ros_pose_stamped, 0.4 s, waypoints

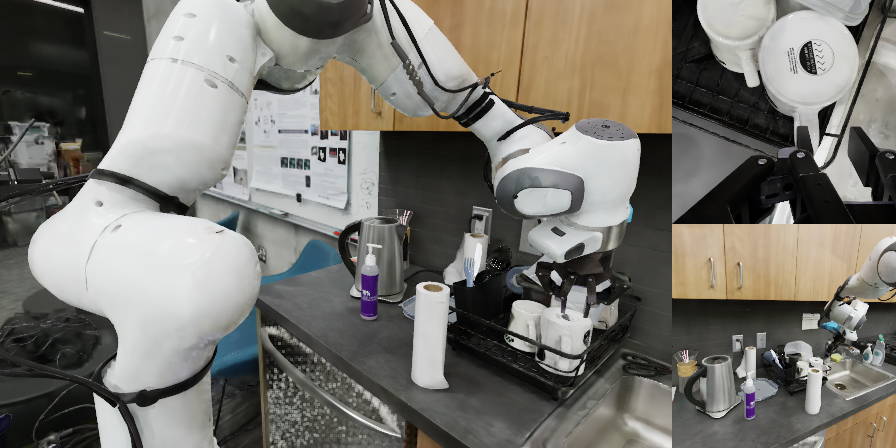R 642 -218 204, 40 11 -91, 29 -96 1, 31. Camera -104 -398 517, 66 71 -24, 73 -68 0
pose: {position: {x: 0.6419, y: -0.2179, z: 0.2037}, orientation: {x: -0.966, y: -0.147, z: -0.212, w: 0.025}}
gripper: {position: 0.0312}

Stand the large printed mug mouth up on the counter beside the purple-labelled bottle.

pose: {position: {x: 0.6474, y: -0.2171, z: 0.1419}, orientation: {x: -0.969, y: -0.124, z: -0.212, w: 0.027}}
gripper: {position: 0.0321}
